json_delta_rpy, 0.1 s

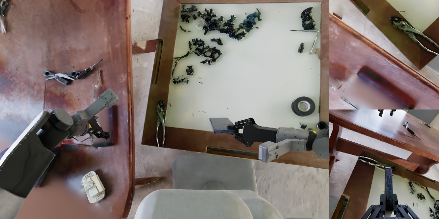R 259 -84 193, 26 89 -36, 90 -9 42, 12. L 306 374 197, 16 2 -99, -80 -59 -14, 70. Camera 156 -24 977, 23 19 -95, -4 -98 -21

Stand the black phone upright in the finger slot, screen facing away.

{"right": {"position": {"x": -8.1, "y": -8.4, "z": -2.0}, "rotation": {"roll": -0.6, "pitch": 3.3, "yaw": -0.2}, "grip": 0.00}}
